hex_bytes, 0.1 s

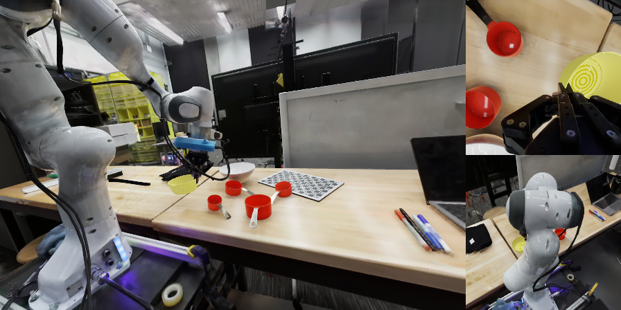R -179 247 700, -23 97 0, -97 -23 10, 4. Camera 337, -3 23 97, 99 13 0

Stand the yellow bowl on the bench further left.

7AE93E84B7F58027FAFF2
